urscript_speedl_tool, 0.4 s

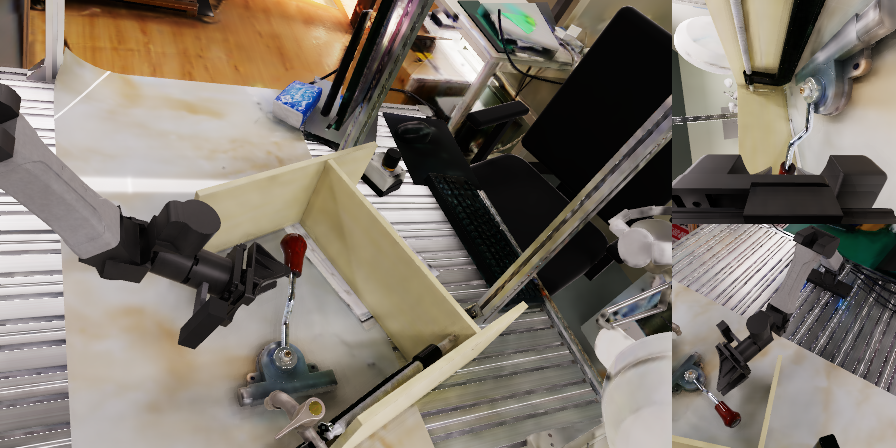R 150 685 550, 96 28 3, -28 96 -1, 37. Camera 765, 25 68 69, 94 -34 0

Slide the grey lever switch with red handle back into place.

speedl(in_tool([-0.001, 0.001, 0.002, 0.00, 0.00, 0.01]), a=5)
rq_move(129)
